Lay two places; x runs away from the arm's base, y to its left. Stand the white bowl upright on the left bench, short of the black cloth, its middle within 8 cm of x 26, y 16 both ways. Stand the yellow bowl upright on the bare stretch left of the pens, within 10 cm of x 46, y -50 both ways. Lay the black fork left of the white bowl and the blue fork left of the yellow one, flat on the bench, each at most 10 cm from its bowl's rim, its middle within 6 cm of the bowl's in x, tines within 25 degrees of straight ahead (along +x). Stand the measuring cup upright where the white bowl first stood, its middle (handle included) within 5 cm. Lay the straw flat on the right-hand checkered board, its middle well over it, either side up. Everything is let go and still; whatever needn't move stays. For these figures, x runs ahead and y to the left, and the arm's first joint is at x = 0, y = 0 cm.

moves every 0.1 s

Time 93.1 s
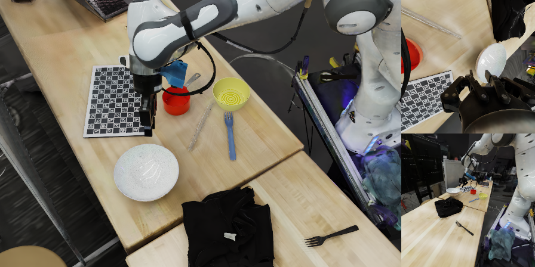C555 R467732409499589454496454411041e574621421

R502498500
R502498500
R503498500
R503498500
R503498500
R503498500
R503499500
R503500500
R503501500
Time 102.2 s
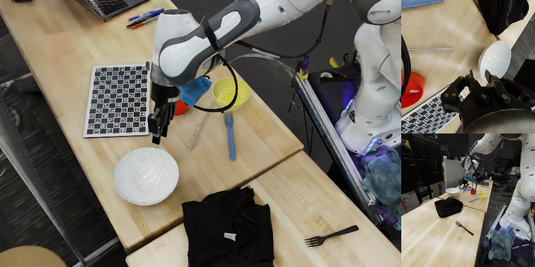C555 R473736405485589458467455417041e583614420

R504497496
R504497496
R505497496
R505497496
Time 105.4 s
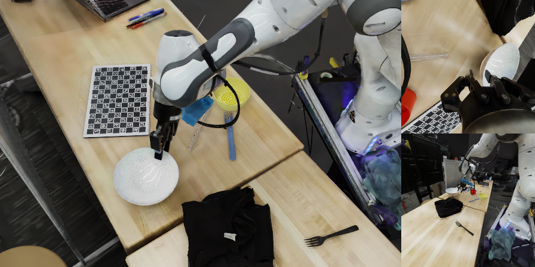C555 R474745399485590459464457417041e580617417

R494500496498499502460
R494500496498499502460
R496501497498499501462
R497502499499499501472
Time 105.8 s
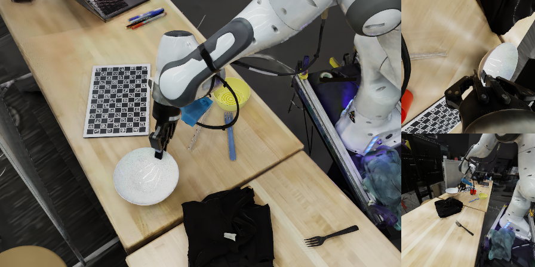C555 R473745398484589458465455418014e579618416

R498501500499499500482
R499501501500500500491
R500495501500500500492
R500488501500500500492
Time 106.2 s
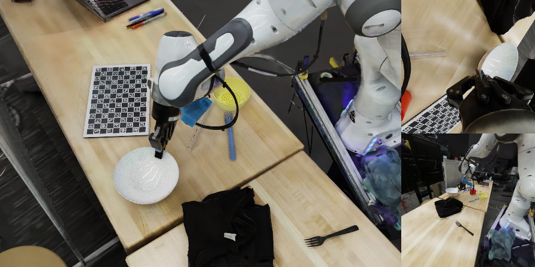C555 R473745398483589458466455417009e579618416

R500476501
R500464501
R503458502
R505454501
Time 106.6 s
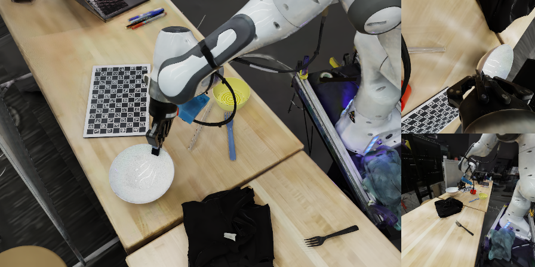C555 R471740398482589459468455416008e580617417

R507461500498501498493
R509470498498501497493
R510479498499502497493
R510484498499502497493
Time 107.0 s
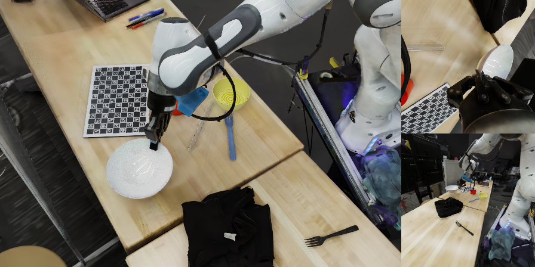C555 R470735398482589458468454417008e583615419

R510486499499501497493
R510486498499501497493
R509486498
R507489498
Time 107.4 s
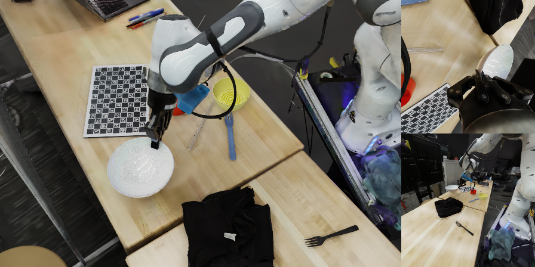C555 R472733398484589458466455417008e584614419

R506493499
R504498500
R502502501
R500503501
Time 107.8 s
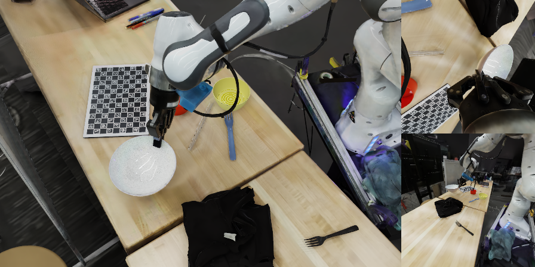C555 R473731398484589457466454418008e586613420

R499503501
R497502500
R497501500
R497501500
R497501500
R497501500
R497501500
R497501500
R497501500
R497501500
R497501500
R497501500
R498501500
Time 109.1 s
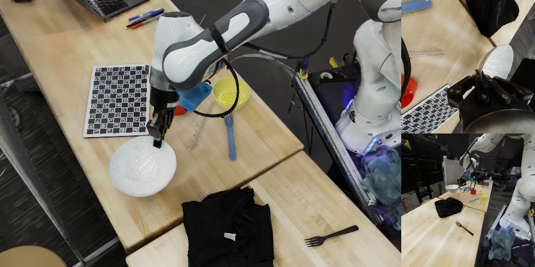C555 R473731398484589457466455418008e586613420

R498501500
hold
hold
hold
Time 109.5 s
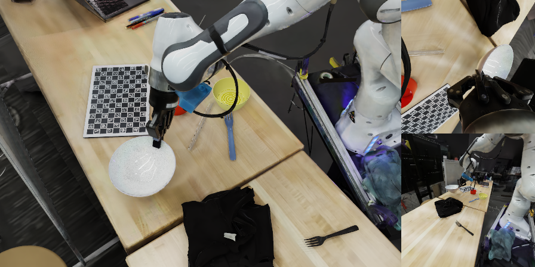C555 R473732398484589458466455418008e586613420

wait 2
R502487500500499501493
R504475500500497501493
R519457498499491500493
R536443496498485500493
R562442494496480499493
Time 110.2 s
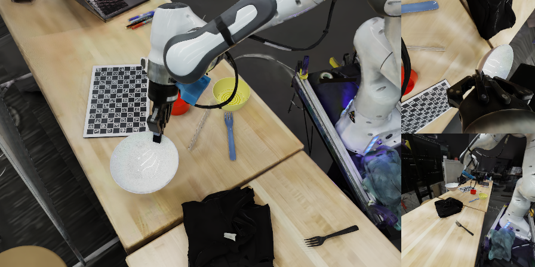C555 R475723398487590458476456414008e590610423

R583448493495477498493
R601464493495475498493
R610478492495473498493
R613488491494473499493
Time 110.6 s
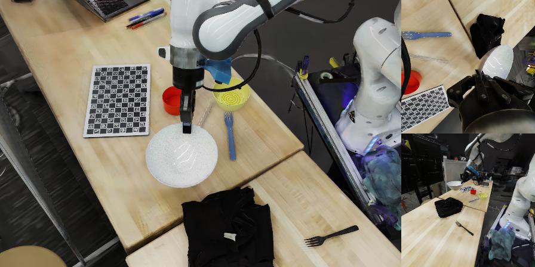C555 R497712396499589455496455411008e607604433

R613493490494472499493
R612494490494472499493
R610493490495472500493
R608497490495472500493
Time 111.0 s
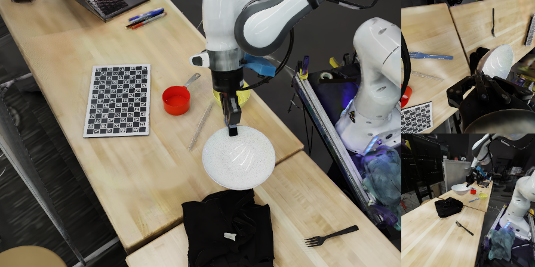C555 R526712394514588454519452415008e623602443

R607502491495472500493
R601517492495472500493
R596531494495473500493
R578548495495477499493
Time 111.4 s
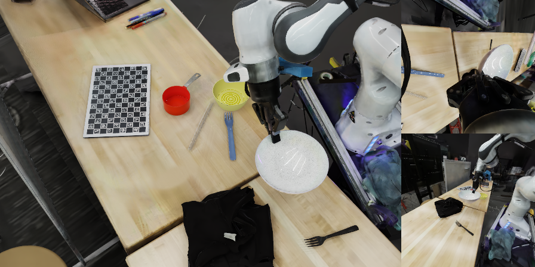C555 R553718392527586457541449425008e635604450

R563560496496480499493
R540559498497487500493
R524555498498493500493
R512542497498497499493
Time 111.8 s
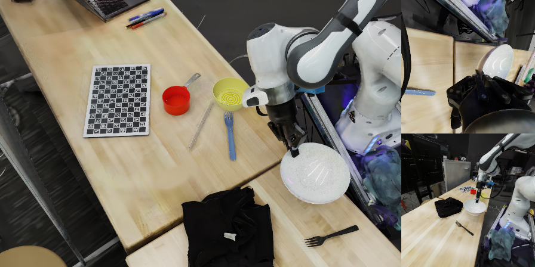C555 R565735392533586460552449432008e632603449

R506533497
R504523498
R503517498
R503510498497501499493
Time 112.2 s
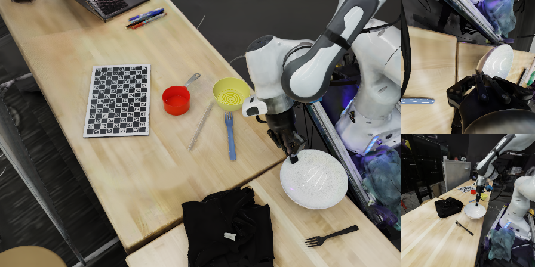C555 R566742392534586461552449432008e625602445

R502505497497501500493
R502501496497501500493
R503500496497501500493
R503500496497501499533
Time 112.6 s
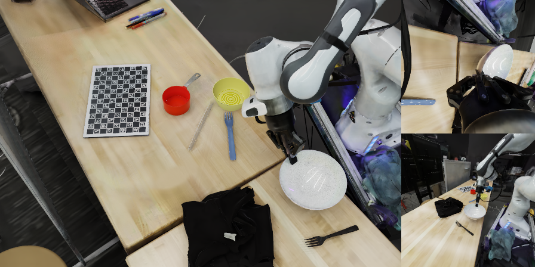C555 R565743392533586461552449432008e624602444

R503500496497501499533
R504500497497501499532
R504501499499500499522
R504502500500500499513
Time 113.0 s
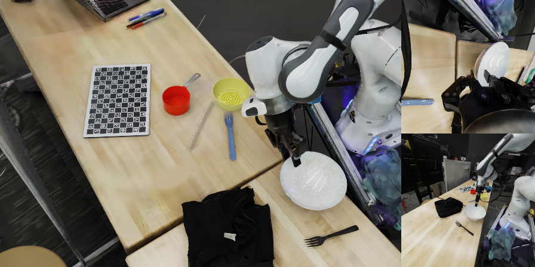C555 R565743391533585459551447433038e624602445

R504502501
R504502501
R503501501
hold
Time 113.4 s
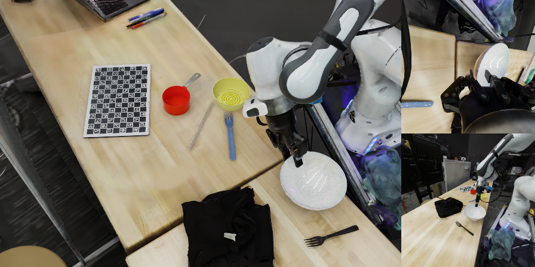C555 R566743391534585459551447433040e624602445

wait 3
R496490505
R492481510
R483470524503500503500
R475461538507501506500
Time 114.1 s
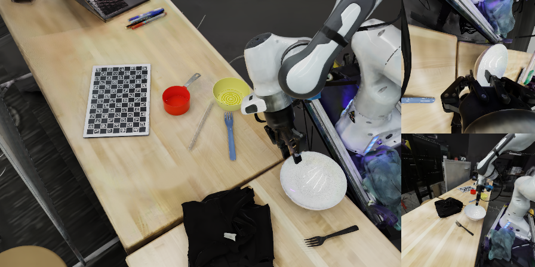C555 R564740394533585460553448433040e627602446

R467462555515503512500
R463466567522504516500
R462475574527505519500
R463483577530505521500
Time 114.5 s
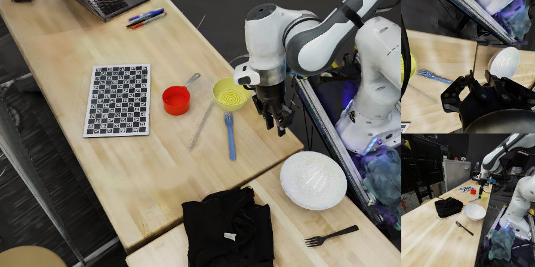C555 R553732413519595477558470424040e639604449

R461492579531505522500
R461499580531505523500
R464510574530504521500
R467517569528504520500
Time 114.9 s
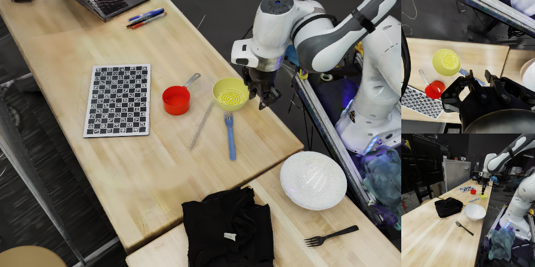C555 R541731437497600506558507419040e644604444

R476526550521503514500
R483532533514502509500
R489526516507501504500
R491517507504501502500
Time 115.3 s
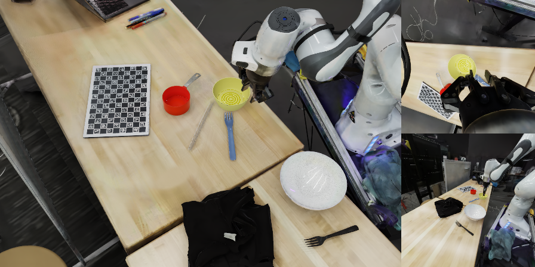C555 R538738447489597520555523420040e638602438

R492508502502501502500
R491502502502501502500
R491499502502500503500
R491498503502500503500
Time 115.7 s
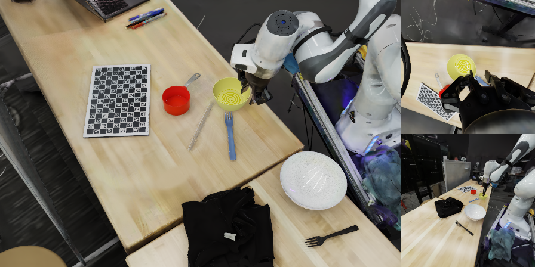C555 R537739447488597520555524420040e635602437

R493500502
R496501502
R498501501
hold
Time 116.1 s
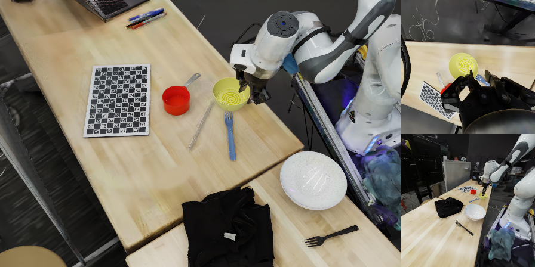C555 R536739448487597522555525420040e634602436

hold
hold
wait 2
R498510501
R495520502
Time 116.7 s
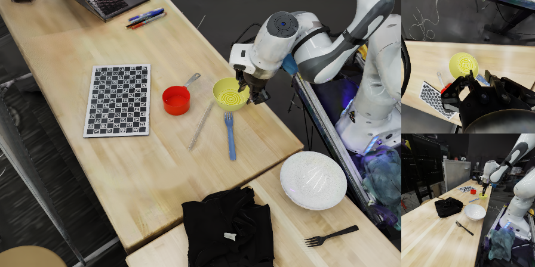C555 R535740448486597522555526420040e632602436

R494529503
R494534504
R495529503
R495523503
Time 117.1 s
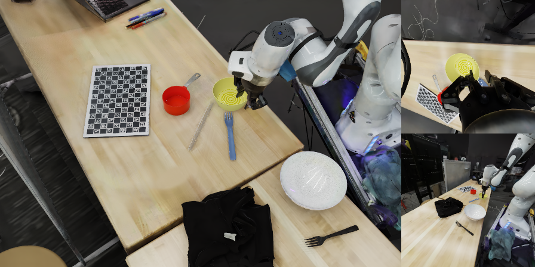C555 R535748449486597522555526420040e622601436

R495514502
R496508502
R497503501
R498501501
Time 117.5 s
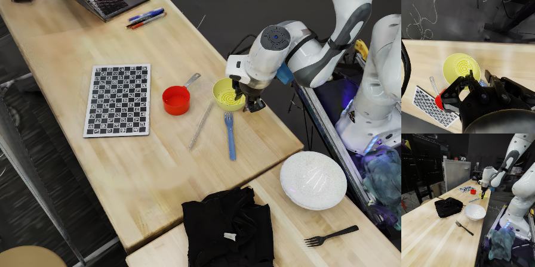C555 R534751449487597521555525420040e616602437

R499500501501500500460
R499500501501500500460
R499500501500501500463
R500500501500501500472
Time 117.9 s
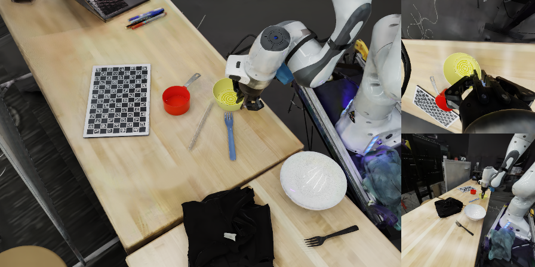C555 R533751449486597522555526420014e616602437

R500500501500500500482
R500500500500500499491
R500494500
R500487500
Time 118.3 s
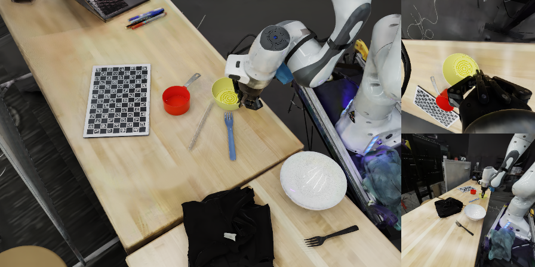C555 R533751450486597522554526420004e617602436

R501475500
R502463499
R503458498
R505457497
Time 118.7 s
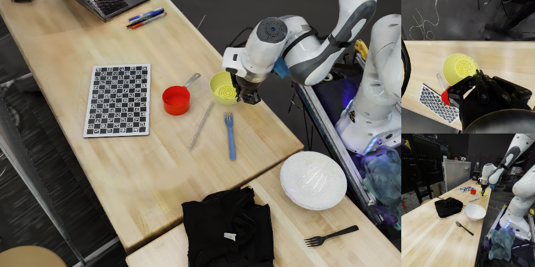C555 R531743450487596523553526419004e623601436

R508469496
R509481496
R510491496
R511497495498498498496
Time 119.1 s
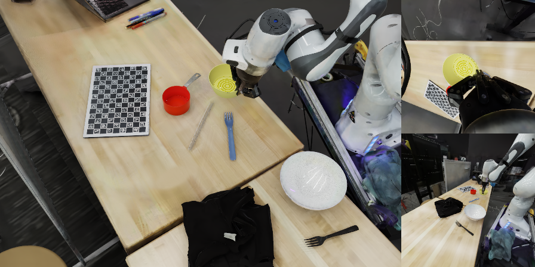C555 R531738451486596524553528420004e630601436

R511499495498498498496
R510498495498498498496
R508497496
R506497497
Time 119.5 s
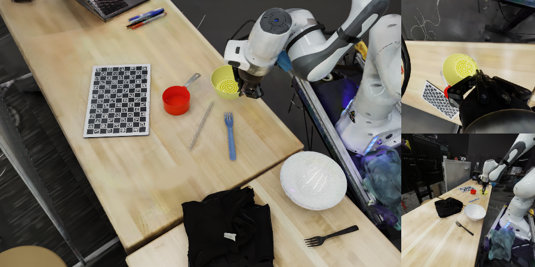C555 R533738450487597522554526420004e632602436

R503497499
R502499500
hold
hold
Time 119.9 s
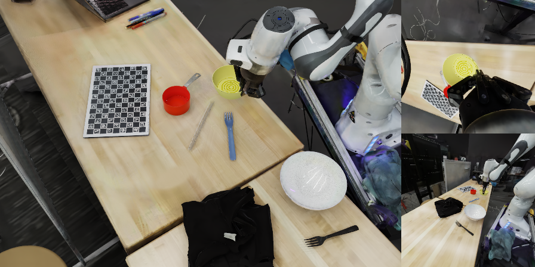C555 R534737449487597522555526420004e634602436

hold
R498501500
R498501501
R498501500
R498501500
R498501500
R498501500
R498501501
R498501501
R498501501
R498500500
R498500500
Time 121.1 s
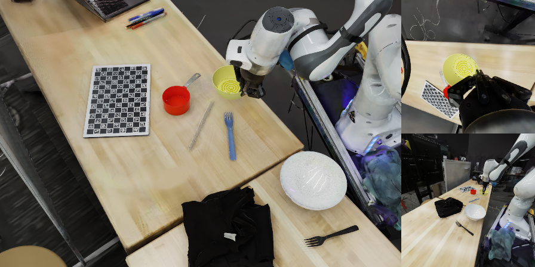C555 R533737449487597522555525420004e633602436

hold
hold
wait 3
R493493508
R487487517
